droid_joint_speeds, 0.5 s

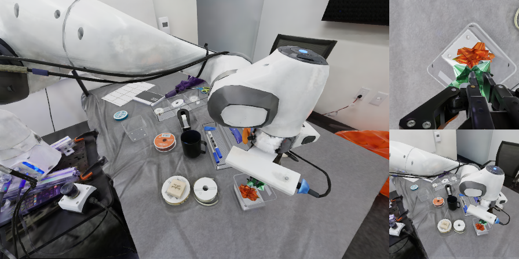R joints -45 64 1 -49 -1 114 -63, 568 -557 116, 0 -1 -100, -31 95 -1, 14. Camera 307 -658 536, 40 62 -67, 81 -58 -6

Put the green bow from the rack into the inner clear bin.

[-0.02, 0.01, 0.05, 0.01, -0.04, -0.01, 0.01, 1.00]
